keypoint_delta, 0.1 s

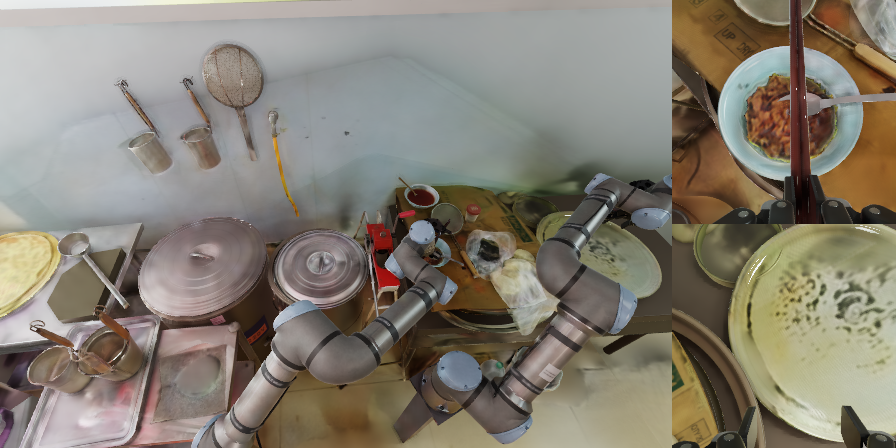R 1081 895 817, 14 94 31, 91 0 -41, 61. L 357 1002 753, 29 88 39, 79 1 -61, 14. Camera 1198, 0 74 67, 100 0 0

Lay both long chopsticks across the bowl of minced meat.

R500500500496500502504500498 L521542532491499509512500492
